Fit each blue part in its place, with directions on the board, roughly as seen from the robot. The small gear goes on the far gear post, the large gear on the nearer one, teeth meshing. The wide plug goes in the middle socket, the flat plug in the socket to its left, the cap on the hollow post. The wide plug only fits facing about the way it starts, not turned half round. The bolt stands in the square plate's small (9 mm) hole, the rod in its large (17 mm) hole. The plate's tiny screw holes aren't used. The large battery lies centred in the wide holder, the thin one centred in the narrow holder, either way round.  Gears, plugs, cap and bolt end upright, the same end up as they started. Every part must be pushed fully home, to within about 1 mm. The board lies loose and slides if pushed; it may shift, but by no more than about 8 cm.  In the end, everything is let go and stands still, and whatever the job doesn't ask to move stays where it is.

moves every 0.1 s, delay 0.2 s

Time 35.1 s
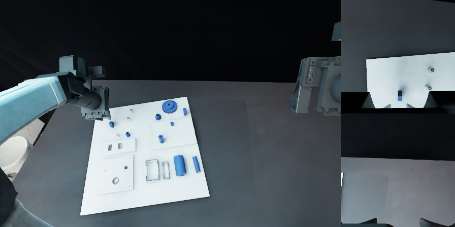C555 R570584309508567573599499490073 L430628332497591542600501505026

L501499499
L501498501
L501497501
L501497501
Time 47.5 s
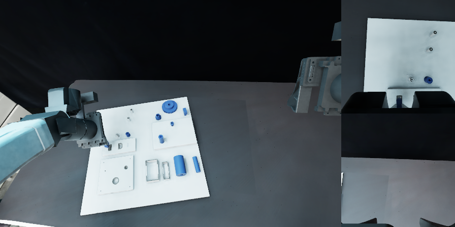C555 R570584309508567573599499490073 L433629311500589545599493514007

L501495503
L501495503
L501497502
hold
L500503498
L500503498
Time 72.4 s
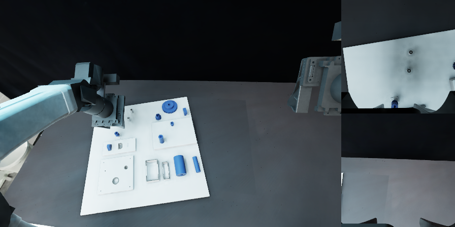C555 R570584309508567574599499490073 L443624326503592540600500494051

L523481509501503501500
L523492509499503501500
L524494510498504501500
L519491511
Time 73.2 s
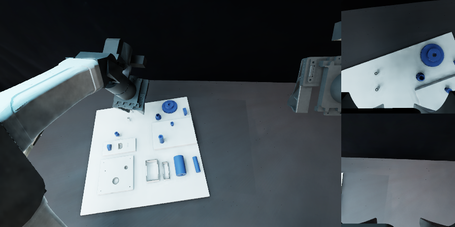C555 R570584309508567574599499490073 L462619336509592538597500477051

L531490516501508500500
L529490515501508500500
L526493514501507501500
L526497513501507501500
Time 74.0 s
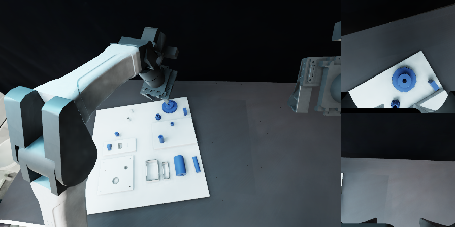C555 R570584309508567574599499490073 L482623346515592535592500462051

L508497513505498499500
L508494515506498498500
L508494516507498498500
L507495515507498498500
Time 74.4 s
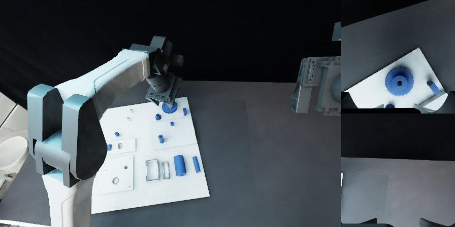C555 R570584309508567574599499490073 L484628346514594532592500460051

L507495515506497498500
L507496515506497498500
L507496514506497498500
L506493513506497498500
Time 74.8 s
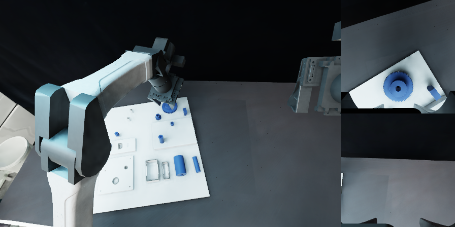C555 R570584309508567574599499490073 L485631347514594532592500460051

L505490513507497498500
L505488512507497498500
L504488512507497498500
L503488511506497498500
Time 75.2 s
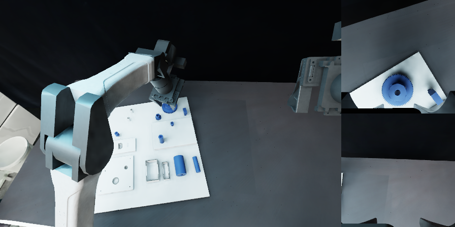C555 R570584309508567574599499490073 L486632347515594532592499460051

L503488510506497499500
L502489508505497499500
L501489507504498499500
L500490505503499500500
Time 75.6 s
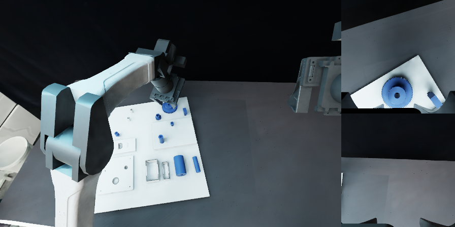C555 R570584309508567574599499490073 L487632349516593534592499461051

L499490504
L499492503
L498494501
L498496500
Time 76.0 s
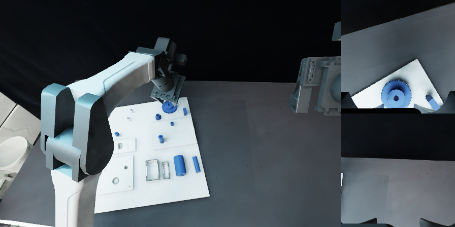C555 R570584309508567574599499490073 L487630350516592536592499461051

L498497499
L499497499
L499497499
L499497498
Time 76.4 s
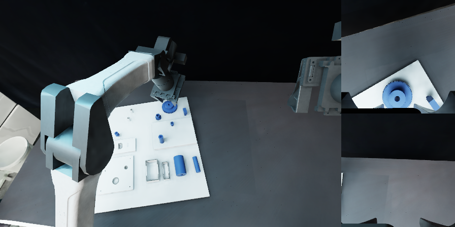C555 R570584309508567574599499490073 L487630350516592537592500462051

L499497498
L499498498
L499498498
L499498498
L499498498
L499498499
L500498499
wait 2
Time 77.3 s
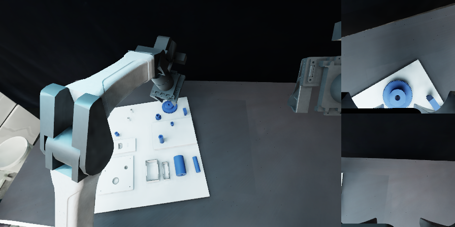C555 R570584309508567574599499490073 L487630350515592537592500462051

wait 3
L499505502500499499500
L498509504
L499512506
L500515507
L500517508
L500520509
L501523510
L501526510
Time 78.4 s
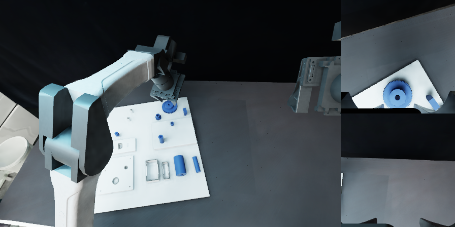C555 R570584309508567574599499490073 L487629350516591537592500462051

L500526509
L500527508
L499527507
L499527506
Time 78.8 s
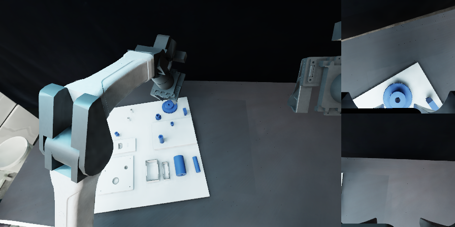C555 R570584309508567574599499490073 L487629352516591539592500462051

L499527506
L499527506
L500525504
L500516503
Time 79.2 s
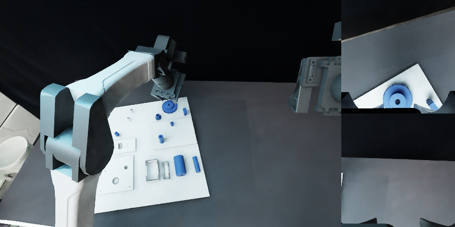C555 R570584309508567574599499490073 L488632352516591539592500462051

L500505502
L500498503
L499498502
L499499501
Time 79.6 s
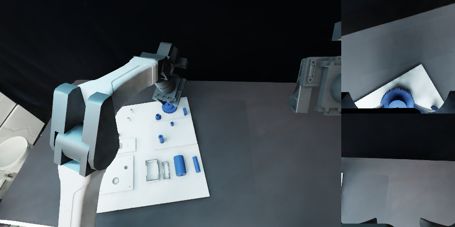C555 R570584309508567574599499490073 L488636353516592537592500462051

hold
hold
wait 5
L500500498500500501460
L499500498500500501460
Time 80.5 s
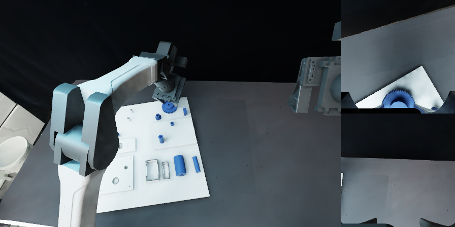C555 R570584309508567574599499490073 L488636353516591538593500462051

L499501498500500500464
L500501498499500500470
L500501498499500500470
L500501498500500500470
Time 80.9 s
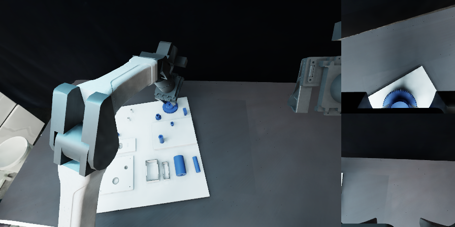C555 R570584309508567574599499490073 L488636353516591538593500462030

L501496499
L502492500502500499490
L502486501503500499490
L503481502504500498490
L500472501504500498490
L498463500504500498490
L492452498504500498490
L485441496504500499490
L476439495505497498490
L469444492505493498490
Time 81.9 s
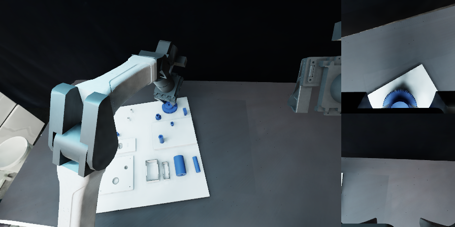C555 R570584309508567574599499490073 L486632352515592537593500463030

L464458487504492499490
L462475481501491500490
L461489478500490500490
L461493481501490500490
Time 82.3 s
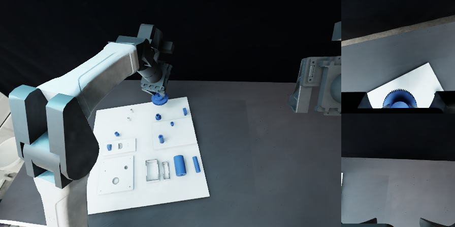C555 R570584309508567574599499490073 L476620351514590542595500470030

L459490485503489499490
L458483490506488499490
L468480496508491499490
L470485496508491500490
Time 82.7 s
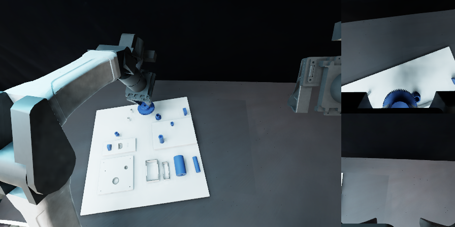C555 R570584309508567574599499490073 L463623343509592538598499481030

L473491496507493500490
L476495494505494500490
L480498496505496500490
L484499499506498500490
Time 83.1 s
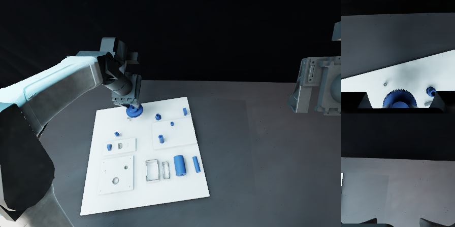C555 R570584309508567574599499490073 L453623340505591541599499489030

L489499500506499500490
L492496501506500500490
L494494503506501500490
L496494503506501500490
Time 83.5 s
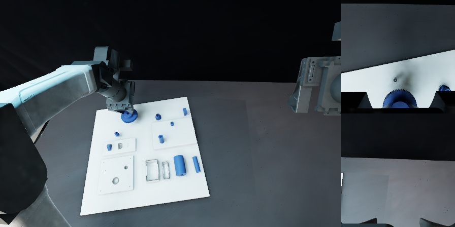C555 R570584309508567574599499490073 L449627339504591540600499493030

L496494502506502500490
L497495501505502501490
L497495501505502501490
L497494502505502501490
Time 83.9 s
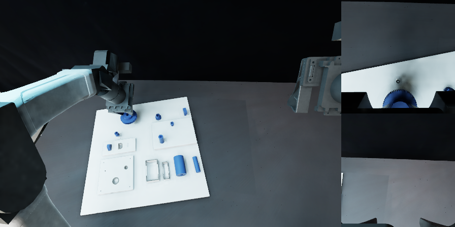C555 R570584309508567574599499490073 L448630339504591541600499493030

L498493502505502500490
L498491502505502500490
L498491502504502500490
L498490501504502501490
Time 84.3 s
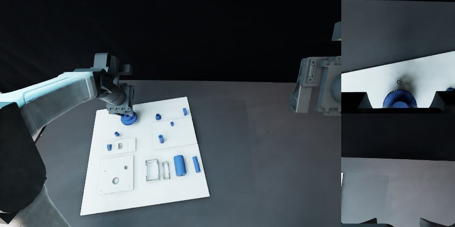C555 R570584309508567574599499490073 L448631339504591542600499493030

L499490500504502501490
L499490500504502501490
L499490500503501500490
L499491502503501500490
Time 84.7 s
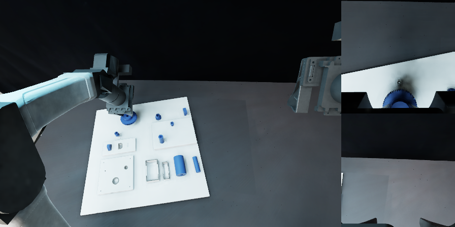C555 R570584309508567574599499490073 L448630339504590543600500492030

L499495502
hold
hold
L500502498
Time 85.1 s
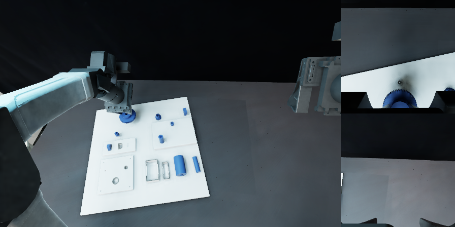C555 R570584309508567574599499490073 L447628340504589546600500491030

L501502498
hold
hold
hold
L500502499499502501490
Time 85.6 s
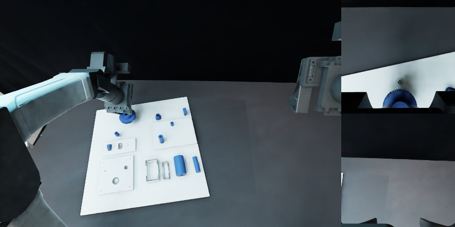C555 R570584309508567574599499490073 L447628340504589546600500491030

L500504499499504502490
L500506499499504502490
L500508498498503502490
L500510498497502501490
L501511498497501501490
L501513498497501501490
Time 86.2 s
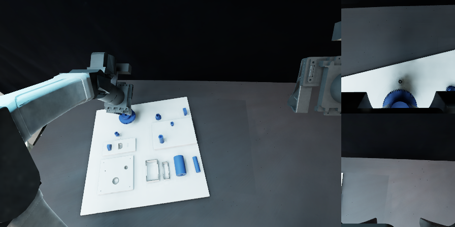C555 R570584309508567574599499490073 L447629339504589545599502489030

L501515498496501501490
L501517497495501501490
L501518497495501501490
L501519497495501501490
L501519497495501501490
L501519499496501501490
L501519502497501501490
L501518504498501500490
L502518504
L501520502496500500490
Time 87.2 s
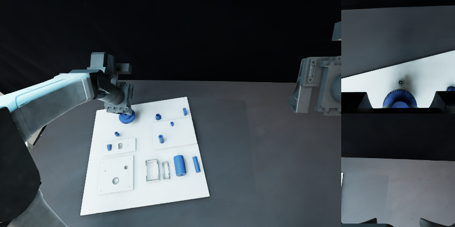C555 R570584309508567574599499490073 L447628340504588546599502488030

L501523500495499500490
L501524499494498500490
L501523498493498499490
L501523498493497499490
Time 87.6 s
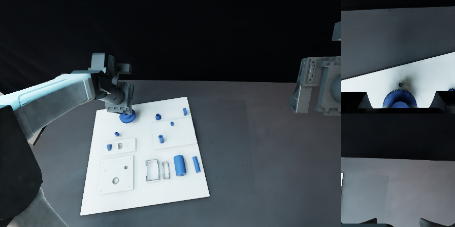C555 R570584309508567574599499490073 L447630341504589546599502488030

L500522498493497499490
L500519499494497499490
L500517499495497499490
L501514500496497499490
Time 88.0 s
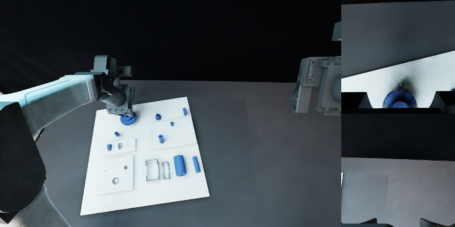C555 R570584309508567574599499490073 L447633340504590544599501489030

L501513500496498499490
L501513500496498499490
L501513500496498499490
L500511500496498500490
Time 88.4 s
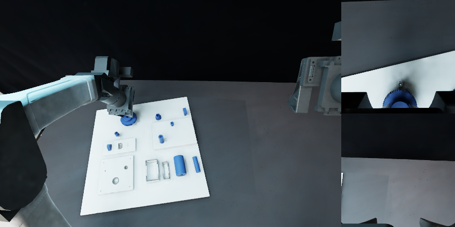C555 R570584309508567574599499490073 L447633340504590543599501490030

L500506500497499500490
L500503499
L500503498
L500503498
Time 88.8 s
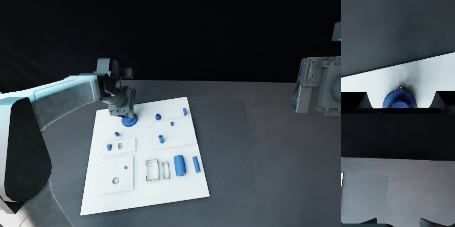C555 R570584309508567574599499490073 L447635340503591541600501491030

L500503498
L500503498
L500503498
L500503498
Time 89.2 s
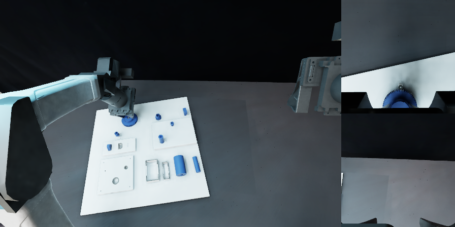C555 R570584309508567574599499490073 L447635340503591541600500491030

L500503498
L500503498
L500503498
L501496499500500500514
L501490499500500500514
L504481499500501500514
L507469500
L518460501502504500500
L528455500503506500500
